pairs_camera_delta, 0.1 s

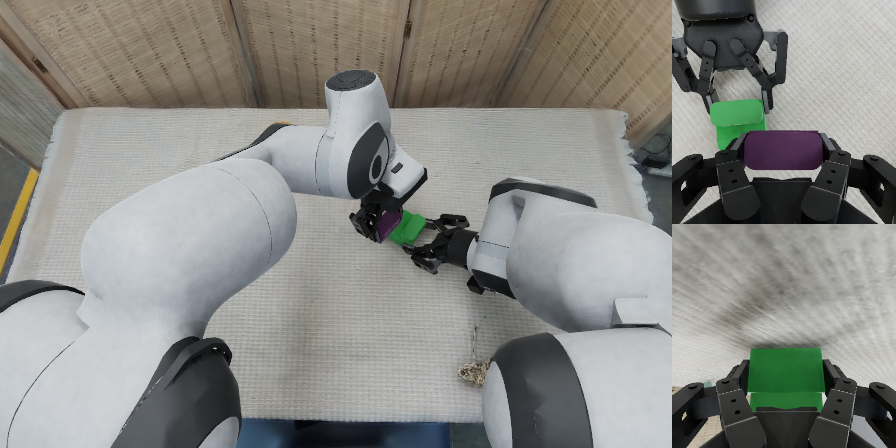R 174 25 900, -61 -19 77, -60 74 -30, 59. L 98 0 819, 24 60 76, -68 66 -31, 59. Camera 866, -1 -39 -92

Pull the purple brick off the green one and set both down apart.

R: position x=+5 y=+9 z=-25 rotation rx=-0.5 ry=-3.5 rz=-5.7 grip=-40 | L: position x=-31 y=+18 z=-8 rotation rx=+1.1 ry=+1.4 rz=+0.5 grip=-40
